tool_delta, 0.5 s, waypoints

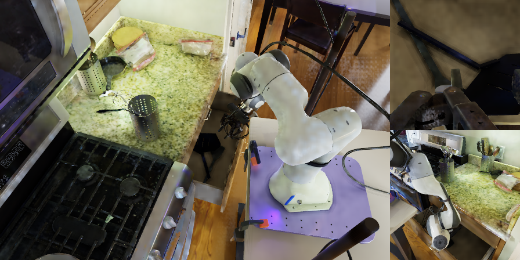R 153 1296 953, -62 72 -32, -59 -17 79, 49. Camera 1079, 0 80 60, 100 0 0

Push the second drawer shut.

R505459400478472483460
